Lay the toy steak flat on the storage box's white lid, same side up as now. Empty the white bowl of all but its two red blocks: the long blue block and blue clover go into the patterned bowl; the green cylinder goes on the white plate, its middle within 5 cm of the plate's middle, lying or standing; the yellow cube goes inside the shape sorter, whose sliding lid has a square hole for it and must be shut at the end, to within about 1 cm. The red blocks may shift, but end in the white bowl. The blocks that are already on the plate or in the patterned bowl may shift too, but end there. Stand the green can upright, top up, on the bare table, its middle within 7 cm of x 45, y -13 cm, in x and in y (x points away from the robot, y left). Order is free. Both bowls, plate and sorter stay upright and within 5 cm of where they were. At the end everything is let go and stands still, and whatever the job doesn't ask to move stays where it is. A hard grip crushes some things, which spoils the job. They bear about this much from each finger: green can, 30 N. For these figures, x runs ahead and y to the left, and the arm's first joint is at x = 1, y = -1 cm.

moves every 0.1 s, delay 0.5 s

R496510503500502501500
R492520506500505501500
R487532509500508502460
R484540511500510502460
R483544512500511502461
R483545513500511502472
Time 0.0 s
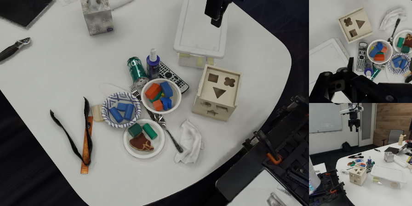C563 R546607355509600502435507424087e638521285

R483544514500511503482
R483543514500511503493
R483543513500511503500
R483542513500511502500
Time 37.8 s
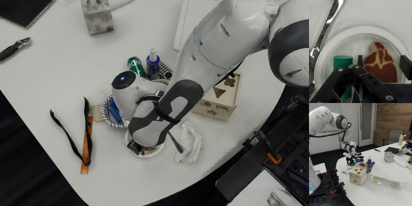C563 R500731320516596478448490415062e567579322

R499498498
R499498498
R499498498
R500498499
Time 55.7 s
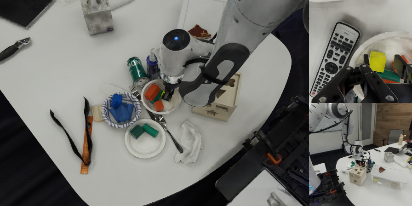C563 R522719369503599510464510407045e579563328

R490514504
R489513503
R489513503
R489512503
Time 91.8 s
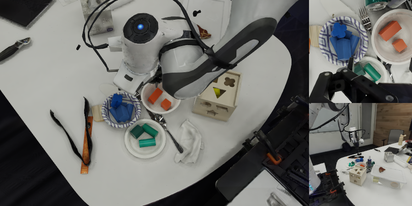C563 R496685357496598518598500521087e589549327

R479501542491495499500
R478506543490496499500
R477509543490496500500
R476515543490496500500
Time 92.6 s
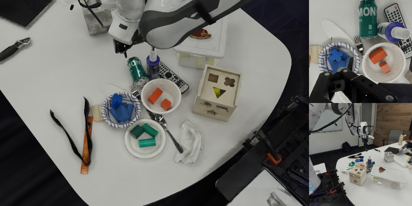C563 R494673383500599511596497529087e593554336

R481555523492497501500
R483558517493498501500
R484555512494498501500
R486546507496498501500
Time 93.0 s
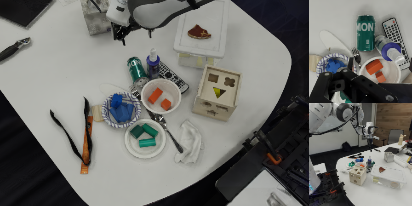C563 R492674394501600508595496532087e590562342

R487540504497498501500
R489534502498498501500
R490531502
R491529502
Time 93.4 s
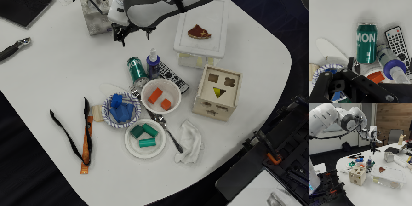C563 R490687403501600503594498534087e587577347

R492527503
R492525502
R492524502
R492524502
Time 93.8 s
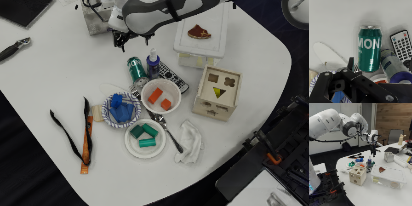C563 R489695404501600501594499534087e584585348

R493524501
R493522501
R493519501
R493516502
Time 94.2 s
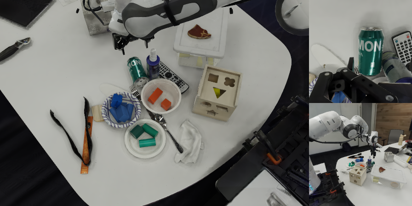C563 R488700404501600500594499534087e583589348

R493514502
R493514502
R493513500
R494509500
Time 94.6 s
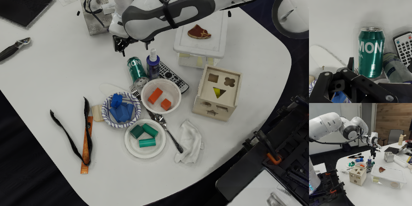C563 R488703404501600500594499534087e583591348

R496504500
R498500501
R500497501
R501497500
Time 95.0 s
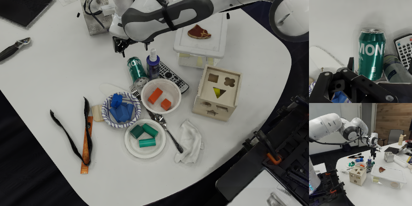C563 R488705404501600500594499535087e582593347

R502498499
R503499498
R503500498
R503500498
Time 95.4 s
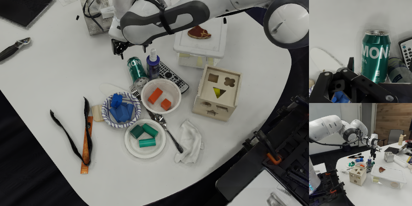C563 R486707404500600500593500536087e581596347

R503500498
R503499498
R503500498
R503500498
R503499498
R502499499
R502498500
R501498500
R501497500
R501498499
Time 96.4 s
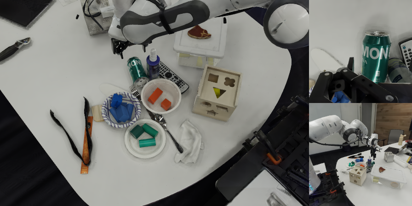C563 R486707405500600500594500535087e581596347

R501498499
R501498499
hold
hold
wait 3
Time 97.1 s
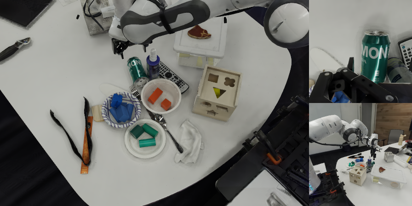C563 R487707405500600500594500535087e581596347

hold
R499510500
R499520501
R498532502500501500500
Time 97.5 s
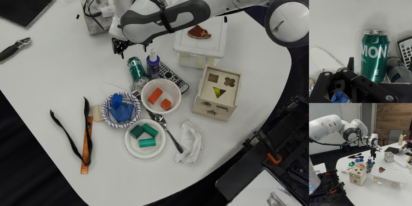C563 R487706404500600500593500536087e581595347

R497542504
R495537506
R492536508502502501500
R490533509502501502500
R489527509503501502500
R490526508503500502500
R491524508503500502500
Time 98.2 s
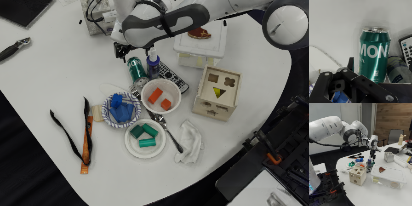C563 R489712403502600498594499535087e581598347

R492520508503500502500
R492518508503499502500
R492517508503499502500
R493517508503499501500
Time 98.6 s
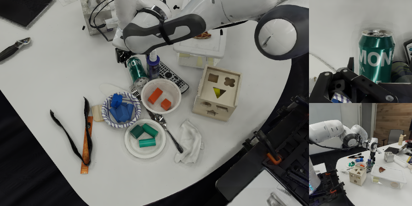C563 R489719403502600497594500533087e580605346

R493516507503499501500
R495516506502498501500
R497516504
R497513505
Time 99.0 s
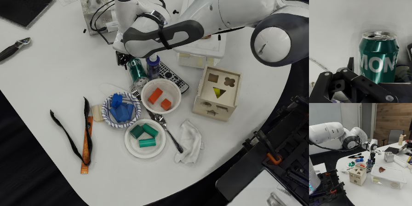C563 R489723403501600497595500533087e579609345

R497511505
R496508505e496513493
R496507505
R495507505502499501468
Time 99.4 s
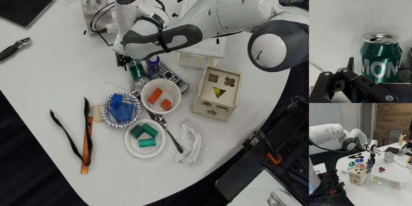C563 R488726403501600498595500532087e579612344

R494506505503498501468
R494505505503499502470
R494502506502500502481
R495499508502500502491
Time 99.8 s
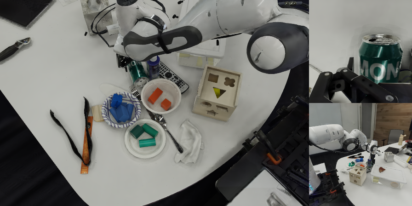C563 R489727403501600497595500532087e579614344

R497499507501500502495
R498499505
R499499502
hold
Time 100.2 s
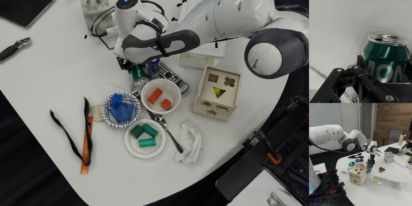C563 R488729402502600498594499534063e578615343

hold
hold
hold
hold
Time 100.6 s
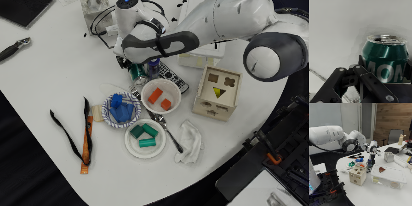C563 R487729404500600500594500534060e578617342

hold
hold
hold
hold
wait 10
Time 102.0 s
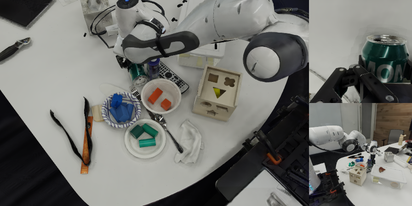C563 R487729405500600500594500534060e578617342

hold
hold
hold
hold
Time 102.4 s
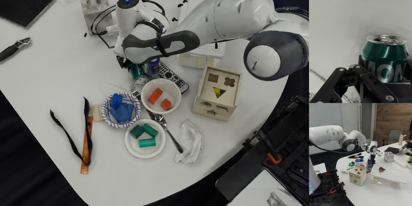C563 R487729404500600500594500534060e578616343

R500499501500501500514
R500500501500501500506
R500500500500501500506
hold
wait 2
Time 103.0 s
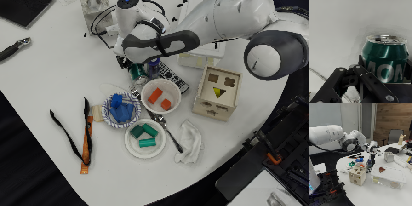C563 R487729404500600499594500534060e578616343

hold
hold
hold
hold
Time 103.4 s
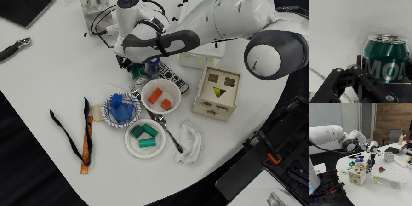C563 R487729404500600499594500534065e578616343

hold
R500500500500500499495
R500500500500499499495
hold
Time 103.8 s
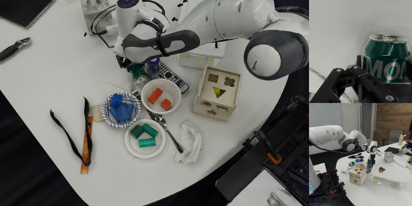C563 R487729404500600499594500533065e578616343

hold
hold
hold
R499500502
R499501502
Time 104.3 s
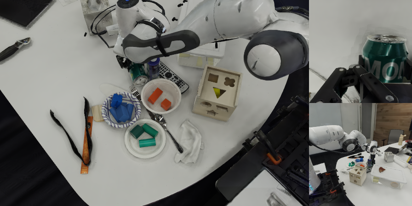C563 R487729404500600499594500533060e578616343

R500502502
R500504502
R500504501
R500503501
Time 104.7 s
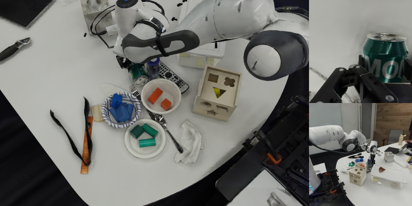C563 R487728404501600499594500533060e578616342

R500502501
hold
hold
hold
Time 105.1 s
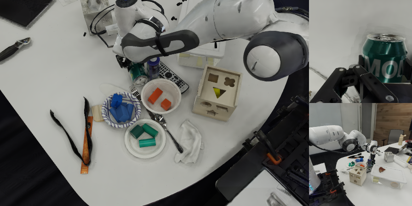C563 R487728404501600499594500533060e578616342

hold
hold
hold
R500500500500500500506
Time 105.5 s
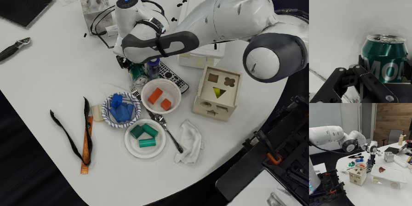C563 R487729404501600499594500534060e578617342

R500500500500500500506
R500500500500501500505
hold
hold
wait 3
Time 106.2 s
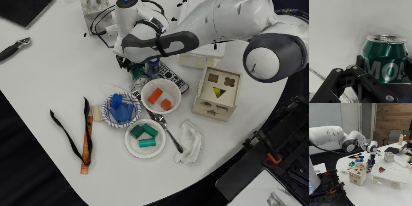C563 R487729404501600499594500534066e578617342

hold
hold
R500500500500500500493
R500500500500500500493
R500500500500500500494
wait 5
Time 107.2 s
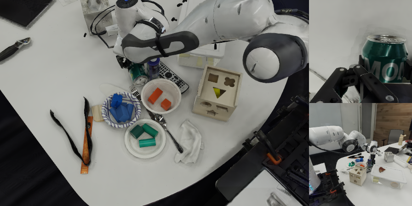C563 R487729404501600499594500534059e578617342

hold
hold
hold
hold
hold
hold
R500500500500500500505
R500500500500500500505
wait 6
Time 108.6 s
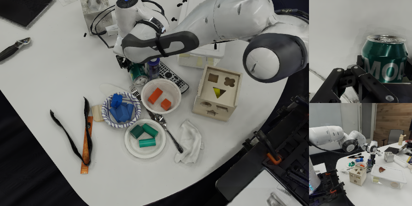C563 R487729404501600499594500534065e578617342

hold
hold
R500500500500500500493
R500500500500500500493
R500500500500500500494
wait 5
